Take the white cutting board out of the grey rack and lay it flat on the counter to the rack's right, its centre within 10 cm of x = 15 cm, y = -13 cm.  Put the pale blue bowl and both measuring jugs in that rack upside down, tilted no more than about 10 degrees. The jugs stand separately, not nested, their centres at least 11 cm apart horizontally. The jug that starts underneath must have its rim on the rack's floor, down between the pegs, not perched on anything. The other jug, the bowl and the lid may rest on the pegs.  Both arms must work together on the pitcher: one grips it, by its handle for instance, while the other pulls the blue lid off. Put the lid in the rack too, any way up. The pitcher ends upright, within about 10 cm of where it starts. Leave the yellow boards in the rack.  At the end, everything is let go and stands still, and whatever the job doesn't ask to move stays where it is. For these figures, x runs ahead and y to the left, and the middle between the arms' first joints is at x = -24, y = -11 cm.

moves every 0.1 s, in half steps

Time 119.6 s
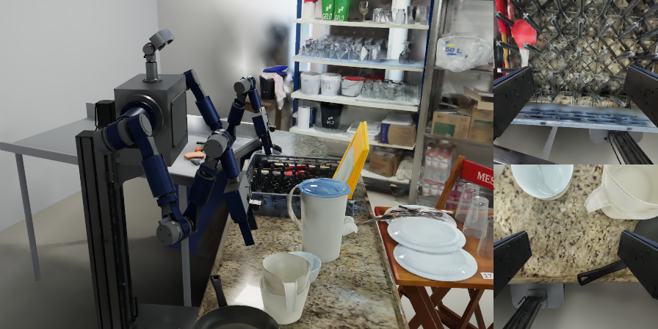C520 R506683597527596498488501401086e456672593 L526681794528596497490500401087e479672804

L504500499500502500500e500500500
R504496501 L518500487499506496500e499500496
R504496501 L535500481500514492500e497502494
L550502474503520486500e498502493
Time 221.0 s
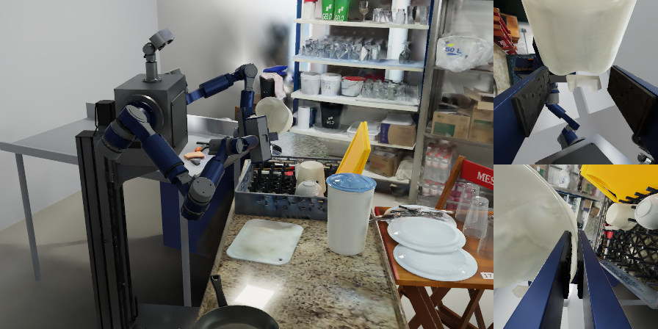C520 R526636706540515590514596477004e466646574 L510630727526459413489409540044e502600826

L500500500500500500460
L500500500500500500468
L500500500500500500481
L500500500500500500485
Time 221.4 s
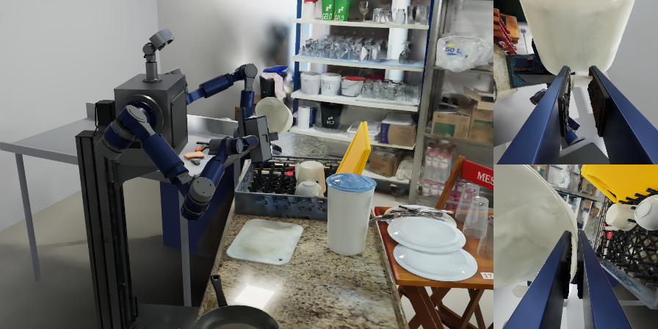C520 R526636706540515590515596477004e466646574 L510630727526458413488409540016e502600826

L500500500500500500485
L500498500500500500485
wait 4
R500500500500500500540
R500500500500500500540
R500500500501500499527
R500500500501500499507
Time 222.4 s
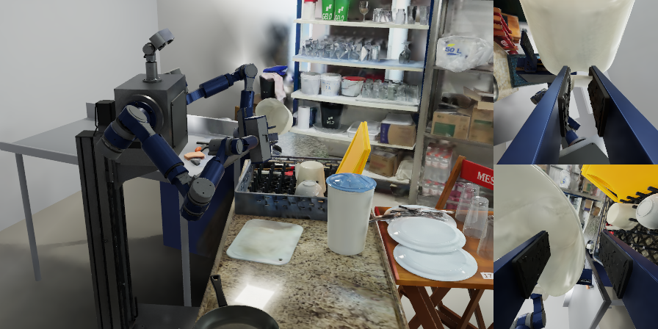C520 R526636706540515591514597478048e466647574 L510631727526459412489409539016e502600826

hold
hold
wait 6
R490492479e491486478
R472478443e473466438
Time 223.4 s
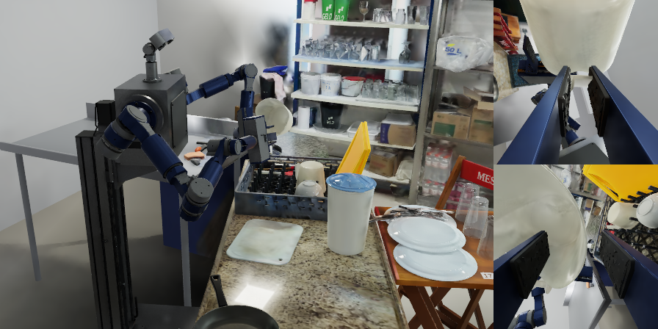C520 R523635703539514591515597479049e465646571 L510631727526459412489409539016e502600826

R469478437e468464436
R485490469e482482469
R498500493
hold
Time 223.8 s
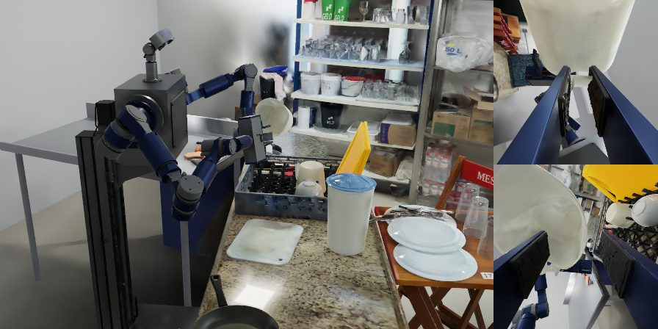C520 R521633697540514591515596478049e461642564 L510631727526459412489409539016e502600826

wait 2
L499506501503500497490e500498500
L497524503515502487490e497484503
L499546507532502475490e492462509
L503568520549500464490e485444513
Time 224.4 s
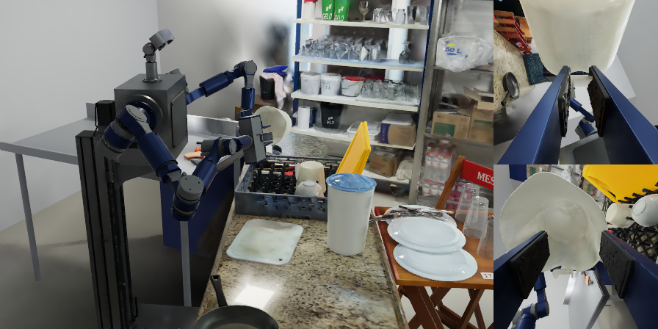C520 R521633697540514591515596478049e461642564 L509639729521472406477405523016e501594827

L509586539560500455490e476430519
L520598566567502451490e469424523
L530608598574502446490e461420523
L536606629578502445490e452420526
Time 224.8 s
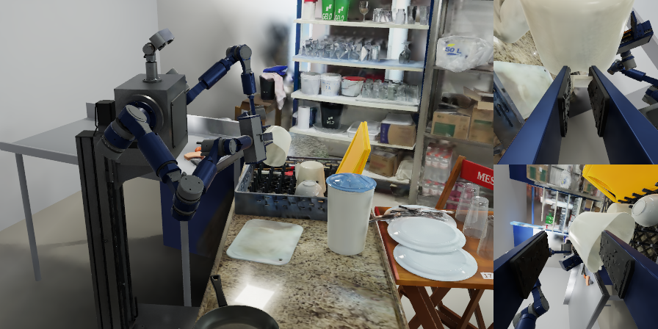C520 R521633697540514591515596478049e461642564 L513659743516511402446418482016e495580831

L541596659578502448490e444422529
L540582680575502453490e440430531
L532564689571502458490e438438529
L521548686566502466490e438446527
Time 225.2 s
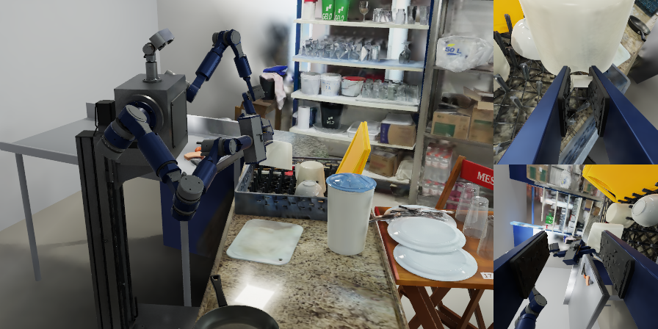C520 R521633697540514591515596478049e461642564 L521678781527557422422465448016e483565838

L510532671558502475490e442456525
L501520643546504481490e451468522
L498512606532502487490e464480518
L497506561518500493490e479490510
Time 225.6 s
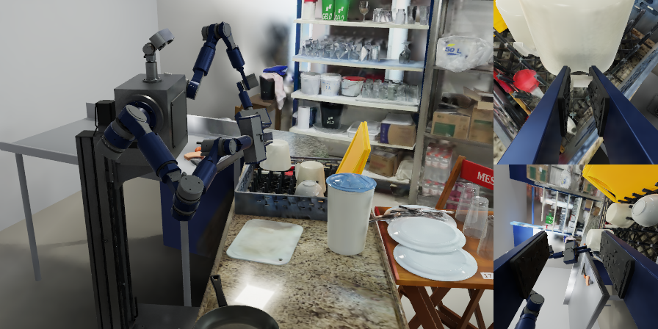C520 R521633697540514591515596478049e461642564 L521684814536577447418498442016e472558842

L499502521507500498490e492496503
hold
hold
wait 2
L501510496500502497490
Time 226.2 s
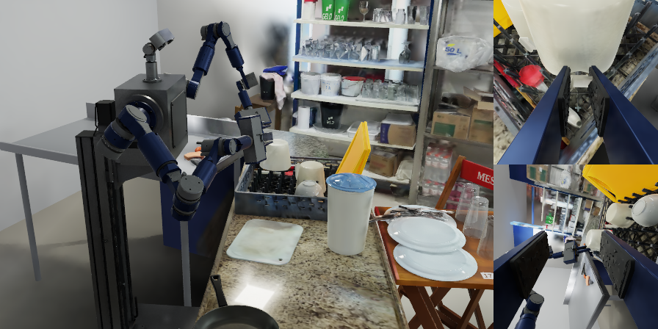C520 R521633697540514591515596478049e461642564 L521684816536577448418500443016e471557843

L503522491
L501516496
L499518499
L500526500
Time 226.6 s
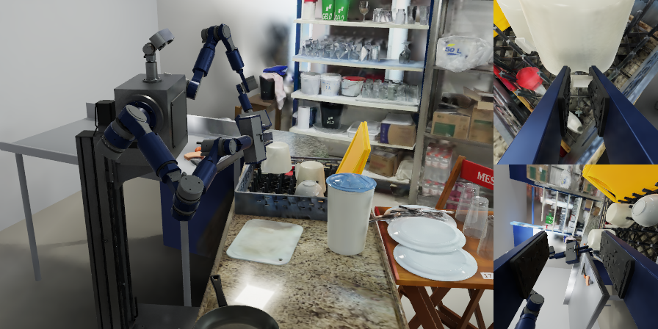C520 R521633697540514591515596478049e461642564 L522687814537576447417501444016e471561846

L500528500
L500528500
L499524499
L499522499
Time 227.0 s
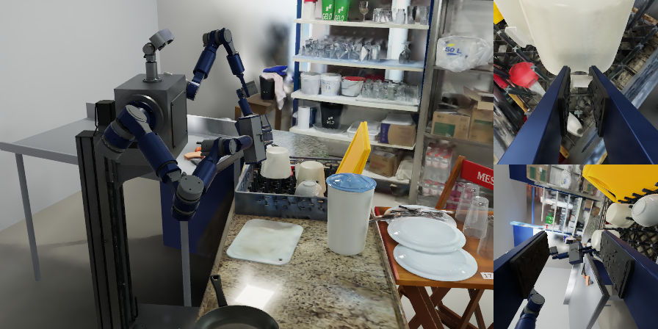C520 R521633697540514591515596478049e461642564 L522693815537577447418501443016e472566849

L500526500e492526526
L500528500e492530528
L500528500
L499528499
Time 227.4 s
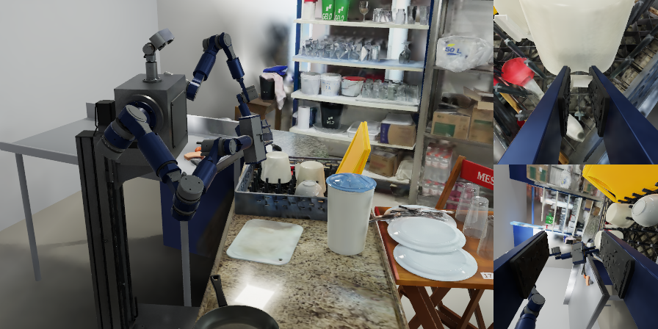C520 R521633697540514591515596478049e461642564 L522699814537576447417501444016e472571854

L500528500
L500520500
L500516500
L500518500
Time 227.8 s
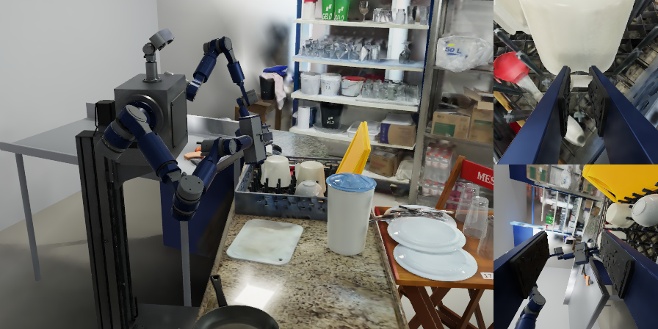C520 R521633697540514591515596478049e461642564 L522703815537577447418501443016e473575856

L499512501500502500520
L499502501500502500520
L500500500500500500508e492502506
Le490502507
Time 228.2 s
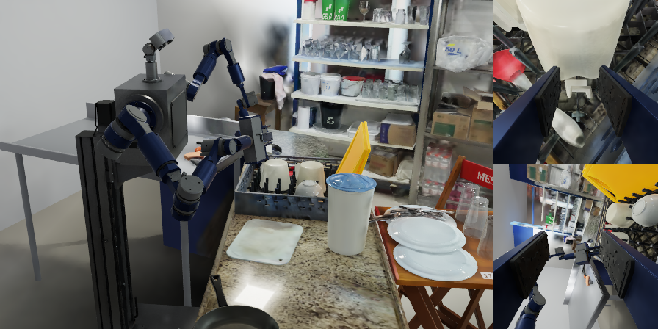C520 R521633697540514591515596478049e461642564 L521705814536576447417500444035e472577857

hold
hold
L497488503500500500516
L494478506500500500516
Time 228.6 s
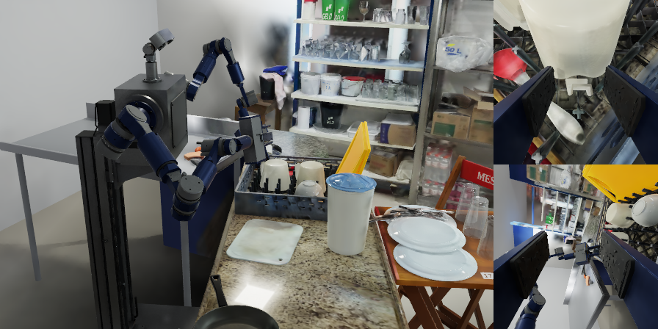C520 R521633697540514591515596478049e461642564 L521703815536577447417501444048e472576857

L496474507
L497472506
L497472506
L496474507
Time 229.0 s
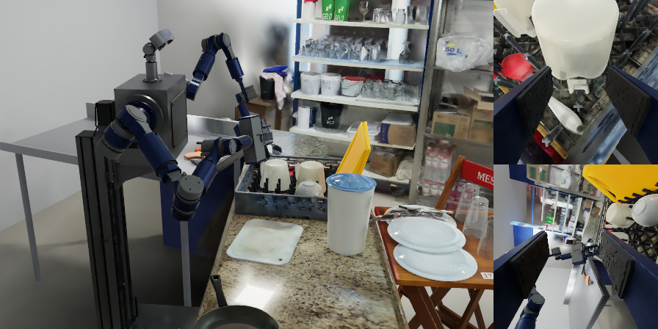C520 R521633697540514591515596478049e461642564 L520698817537577447417501444050e471570854

L496474507
L496478507
L497488503
L500498500
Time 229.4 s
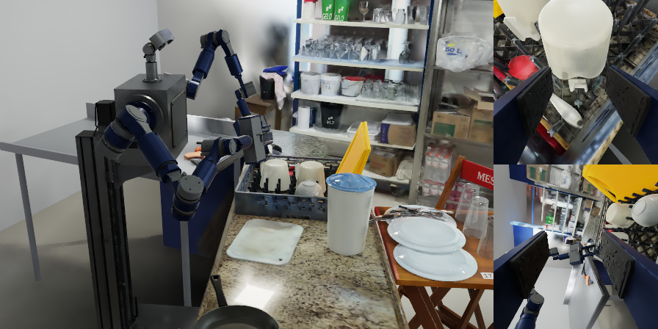C520 R521633697540514591515596478049e461642564 L520694818537577447417501444050e470567853

hold
hold
R501496504503500503500e501502504
R506490520516498507500e502524518
R513482538533498512500e499556541
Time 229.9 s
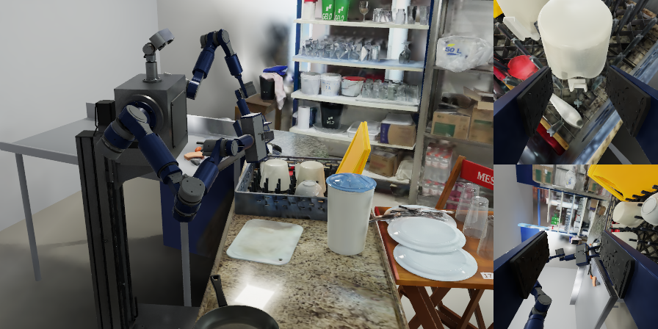C520 R522630700539507592512598487049e461646568 L519694818536577447417501444050e470567853

R522474546546502519500e491582561
R533472543558506526500e479600582
R551478527568512530500e459610597
R568496504573520534500e440612612
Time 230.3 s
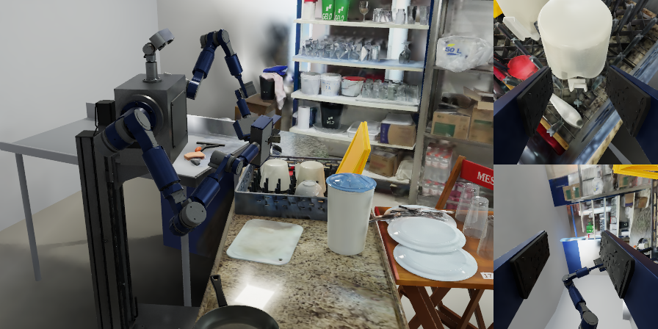C520 R531625706547474584494594532049e455666586 L519694818536577447417501444050e470567853

R579522479574528538500e420604623
R585560452574538544500e401592632
R578600433566544547500e388572634
R559632421560546550500e388548628
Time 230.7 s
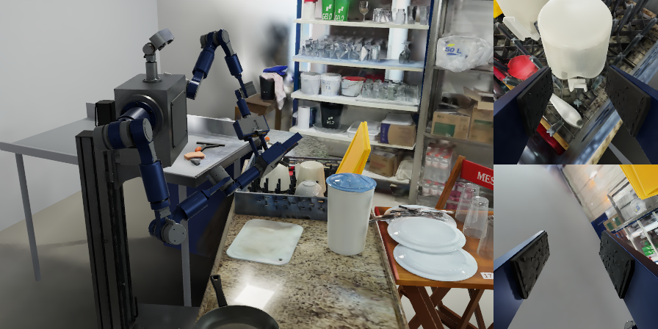C520 R549641694579459546485560579049e435684612 L519694818536577447417501444050e470567853

R534656419550548546500e393526617
R508662425540546544500e403508604
R489648439529538539500e422496584
R479614455522530529500e443492562
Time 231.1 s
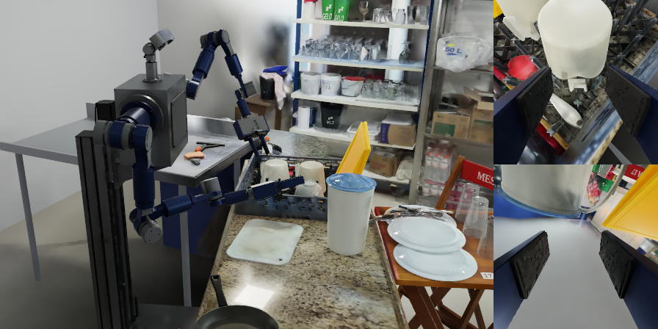C520 R550673679597478508499533594049e416686632 L519694818536577447417501444050e470567853

R484566476512518517500e468494536
R493526493503506506500e488498513
R499506499
hold
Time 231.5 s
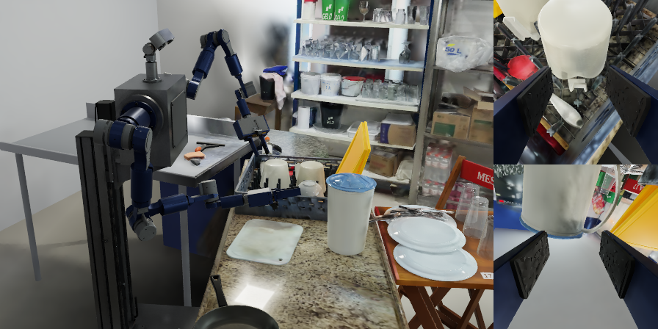C520 R548679677599483502503530595049e413685637 L519694818536577447417501444050e470567853

hold
hold
R515508487520510508500e506490531
R533530471553532523500e523468583
R528538477557534527500e527460590
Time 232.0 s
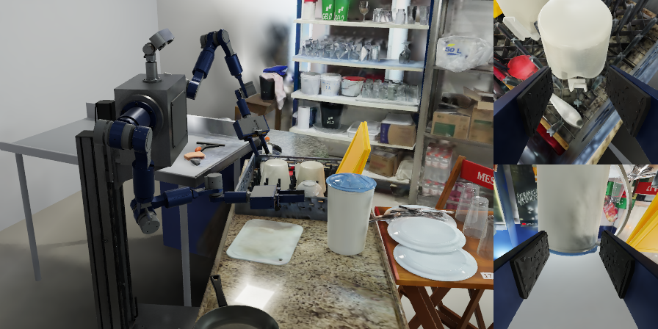C520 R553683673599495486515507599049e415682645 L519694818536577447417501444050e470567853

R513518496529516514500e512478545
R503502500506502503500
hold
hold
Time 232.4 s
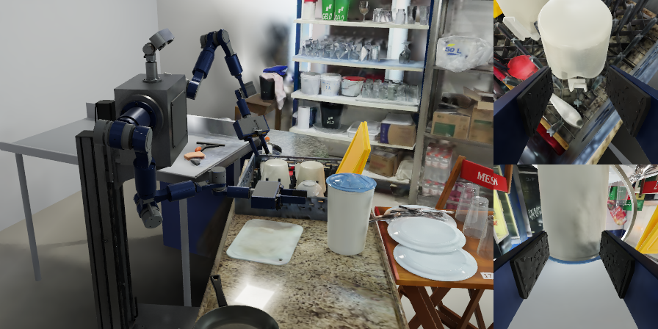C520 R554684673598500481519500598049e417680650 L519694818536577447417501444050e470567853

hold
hold
R516500518501494499500e517500497
R555502558500480497500e556496490
R592504589499466496500e596488484
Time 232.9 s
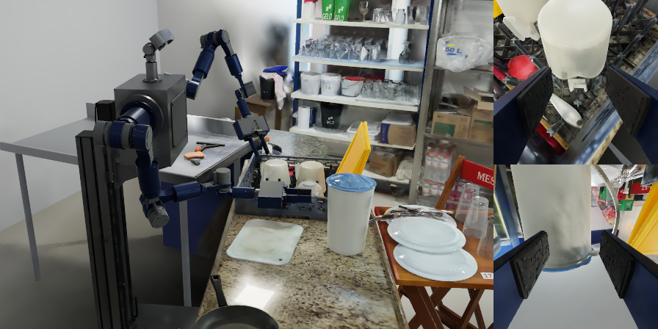C520 R562685682600499492508500600049e424679649 L519694818536577447417501444050e470567853

R605504593499462499500e611478479
R593504573499468501500e603472480
R560498541500480503500e568478487
R524498512499492501500e525490494
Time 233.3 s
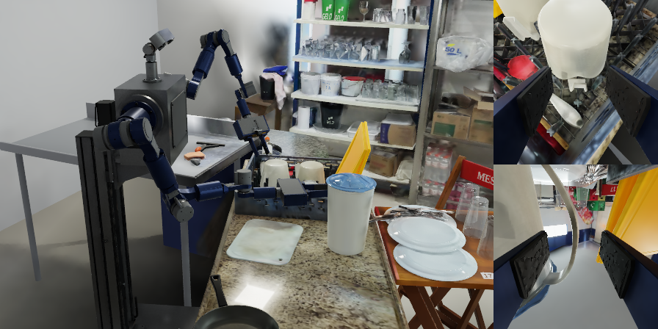C520 R578686694599500511489500599049e442675646 L519694818536577447417501444050e470567853

R506498503
hold
hold
hold
hold
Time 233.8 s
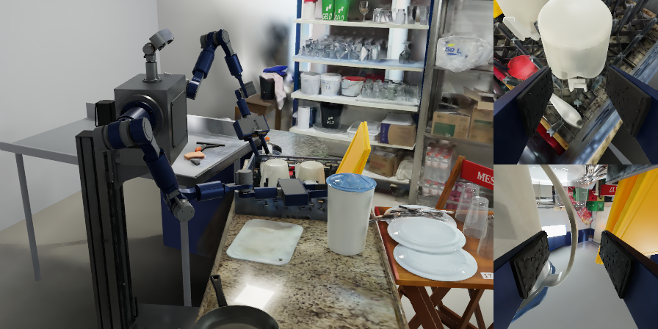C520 R578686695599500512488501599049e442675646 L519694818536577447417501444050e470567853

R511500503500500500480
R523500502500498500480
R528498502500498500493
R528500502
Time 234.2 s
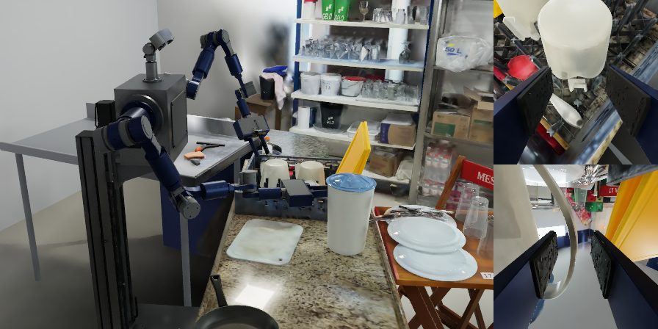C520 R582687695599501513487500599032e447672645 L519694818536577447417501444050e470567853

R527498504
R527496504
R528500502
R527498504499498499500
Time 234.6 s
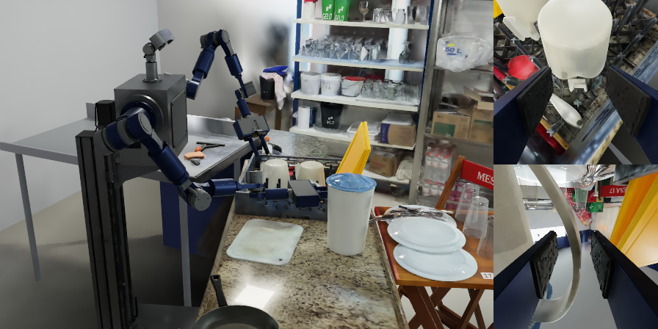C520 R589688695599501513487500599032e455667645 L519694818536577447417501444050e470567853

R516496501499498499469
R504498499500500500469
R500500500503500500489
R500500503503500500492
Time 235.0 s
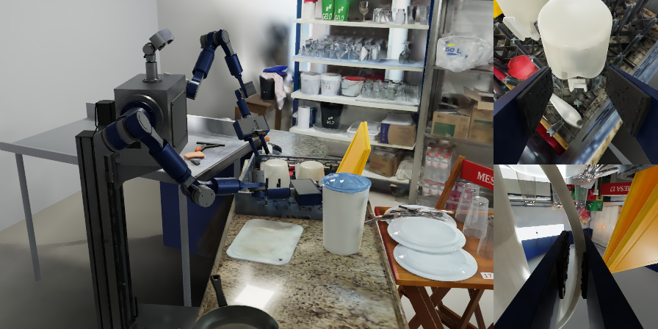C520 R590686695599499514486503599009e458665645 L519694818536577447417501444050e470567853

R500500500503500500492
R500500500503500500492
R500490500
R500474500
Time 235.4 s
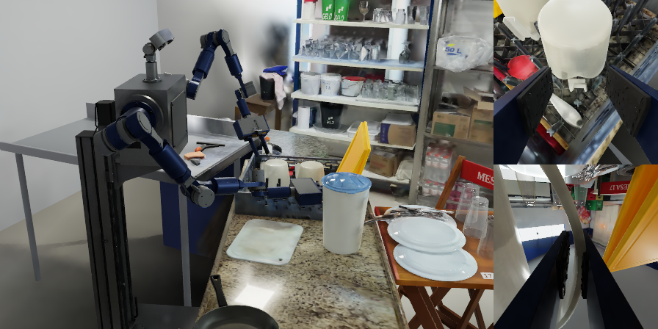C520 R590685695599500514486500599009e457665645 L519694818536577447417501444050e470567853

R499488499
R489498497497494500492
R477500495497488500492
R472502492496486499493
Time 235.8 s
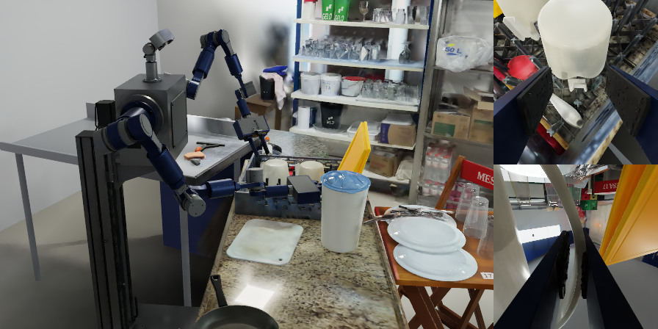C520 R588683696598500519481498598008e452670643 L519694818536577447417501444050e470567853

R472506492494486500493
R472506492496486501492
R482504496497492500493
R483506495497492500493e469502526
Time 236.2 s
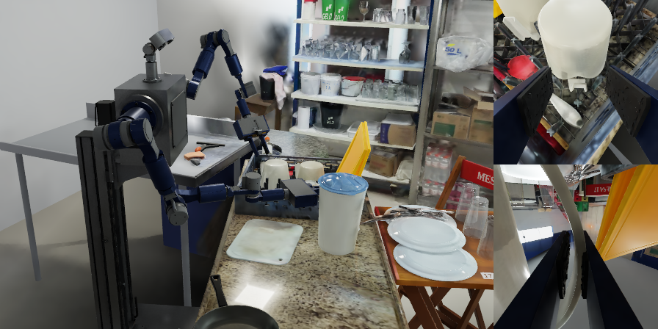C520 R582684693596501527473499596008e441676645 L519694818536577447417501444050e470567853

R477502492497488500493
R473504493496488499493
R474502495496486499493
R473504493497486500493e479504507
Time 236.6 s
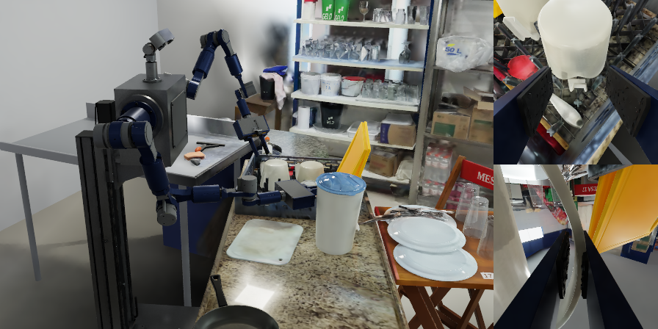C520 R576684692592500538462498592008e434677650 L519694818536577447417501444050e470567853

R482504496496492499493e486502506
R484502496496492499493
R479502493497488500493
R476502491496486499493
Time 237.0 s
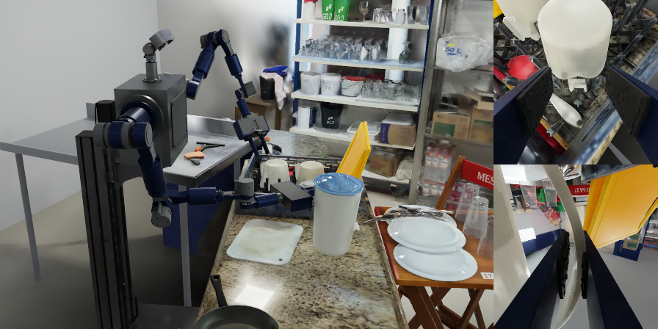C520 R572683691589500546454498589008e431678649 L519694818536577447417501444050e470567853

R474502489496486499493
R474504489496488499493
R484504493497492497493
R486504495497490497493
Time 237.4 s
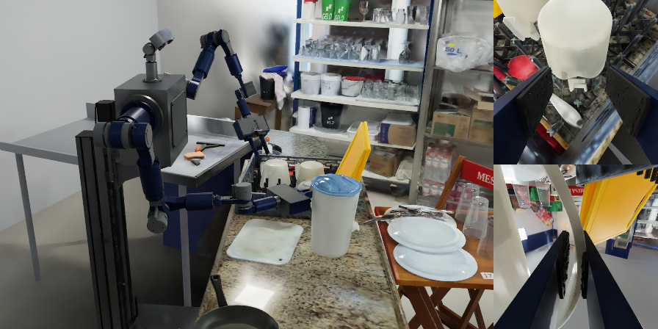C520 R567684688585500553447499585008e429681643 L519694818536577447417501444050e470567853

R479502491497488500493
R476502488497488500493
R476502488496486499493
R477502489496486499493
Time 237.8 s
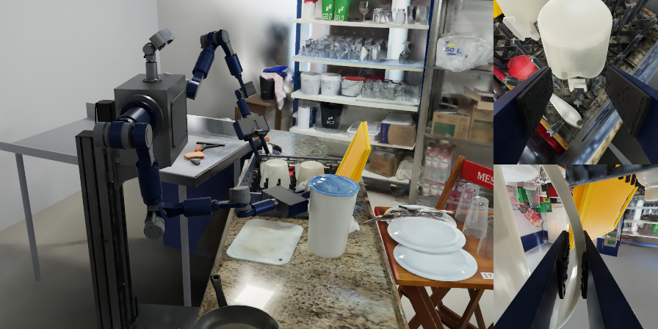C520 R562684686579501561439498579008e429684636 L519694818536577447417501444050e470567853

R487502493499492499493
R487502490499492499493
R479502488497488497493
R477504486497486497493
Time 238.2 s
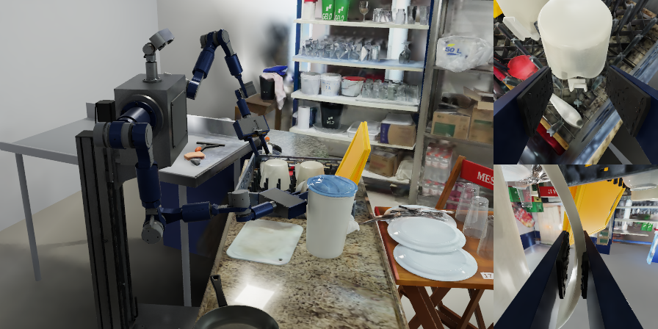C520 R558684684574500568432498574008e429686630 L519694818536577447417501444050e470567853

R478504485496486499493
R478502485497486500493
R489502492499492499493
R489502492499492499493
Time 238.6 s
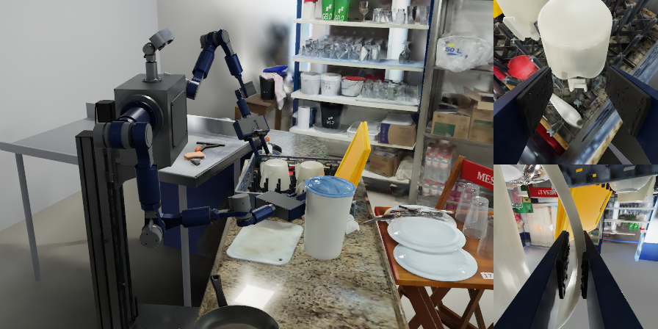C520 R553684681567500574426499567008e429687623 L519694818536577447417501444050e470567853

R480502486499488499493
R480502483497488497493
R481502485497488497493
R483502486499488499493
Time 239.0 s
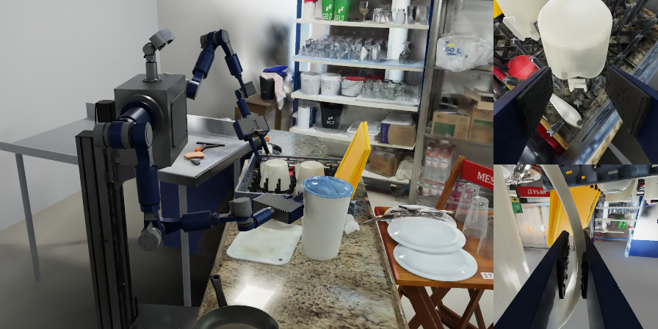C520 R549684678560500580420498560008e430687616 L519694818536577447417501444050e470567853

R488502489499492499493
R490504490499492499493
R490504490497492497493e506498470
R491504489499494499493
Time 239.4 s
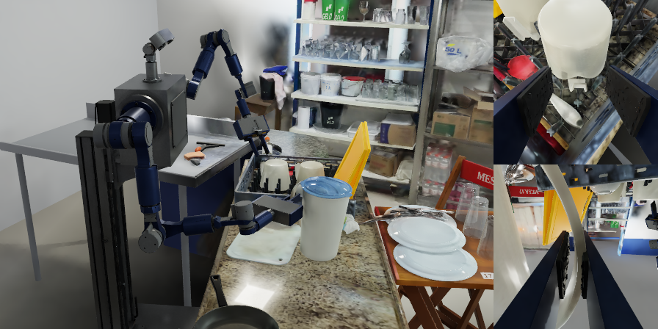C520 R546684676555500583417499555008e432686611 L519694818536577447417501444050e470567853

R491506489499494499493
R493504493499494499493
R493504493499494499493
R493504493
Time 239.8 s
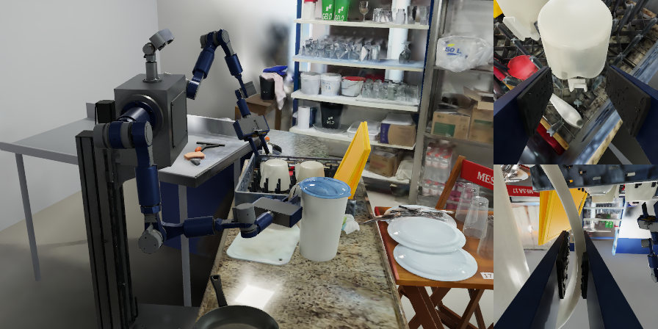C520 R544684674551500586414499551008e433686608 L519694818536577447417501444050e470567853

R496504493499496499493
R497504494
R499504496497496500493
R499504496
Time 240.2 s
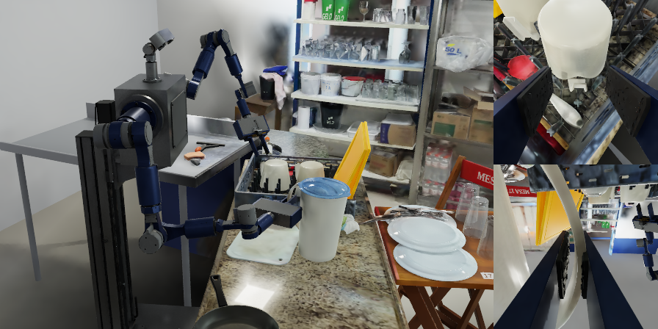C520 R543684673549500587413500549008e433686606 L519694818536577447417501444050e470567853

R496502496499498499493
R497504497
R499504496500498500493
R500504497
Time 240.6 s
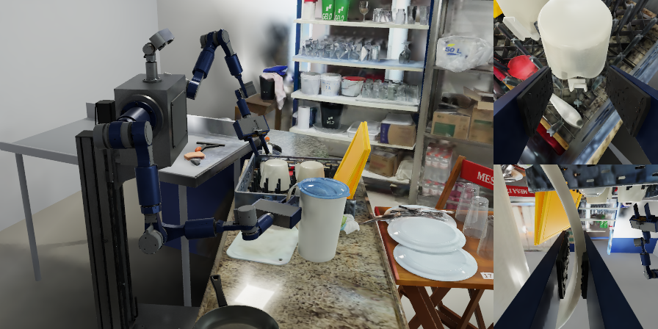C520 R542684673547500588412500547008e434685605 L519694818536577447417501444050e470567853

R501506499
R501506499
R503506500
R501508501
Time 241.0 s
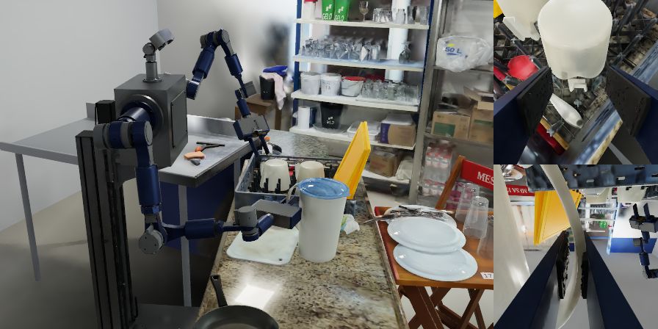C520 R542685672547500588412501547008e434685605 L519694818536577447417501444050e470567853

R501508501
R503508500
R503508500
R503508500
